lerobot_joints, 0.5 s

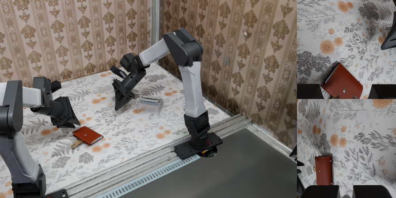R joints 16 105 66 -29 -42 11, 302 -93 67, 8 72 -69, 27 -68 -68, 0. L joints -23 80 44 -14 27 -17, 254 101 80, 34 -64 -69, -39 -76 52, 24. Camera -630 252 762, 74 -39 -55, -47 -88 0
{"right_j1.pos": 16.3, "right_j2.pos": 104.8, "right_j3.pos": 65.9, "right_j4.pos": -28.7, "right_j5.pos": -42.0, "right_j6.pos": 11.2, "right_grip.pos": 0, "left_j1.pos": -23.2, "left_j2.pos": 80.3, "left_j3.pos": 43.8, "left_j4.pos": -14.2, "left_j5.pos": 27.1, "left_j6.pos": -16.8, "left_grip.pos": 33}

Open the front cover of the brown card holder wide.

{"right_j1.pos": 11.3, "right_j2.pos": 103.0, "right_j3.pos": 65.5, "right_j4.pos": -31.4, "right_j5.pos": -46.1, "right_j6.pos": 6.6, "right_grip.pos": 0, "left_j1.pos": -16.8, "left_j2.pos": 83.3, "left_j3.pos": 38.1, "left_j4.pos": -9.5, "left_j5.pos": 34.8, "left_j6.pos": -33.2, "left_grip.pos": 33}
